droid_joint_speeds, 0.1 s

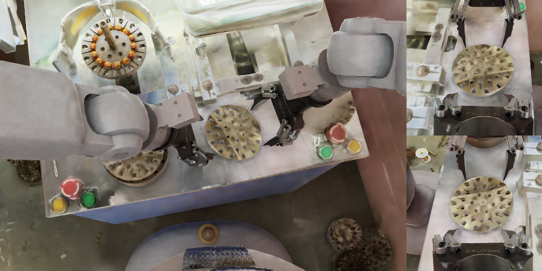R joints -115 -48 58 114 56 -8 -35, 341 -114 10, -10 40 -91, 97 24 0, 77. L joints 118 62 -64 -127 -99 14 -7, 325 -6 10, 12 -46 -88, -97 -24 -1, 77. Camera 126 13 836, 24 -1 -97, -6 -100 0

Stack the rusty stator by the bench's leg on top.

[-0.01, -0.04, 0.05, 0.04, 0.07, -0.07, 0.05, 0.25, 0.09, 0.00, -0.17, 0.05, -0.03, 0.12, -0.03, 0.25]
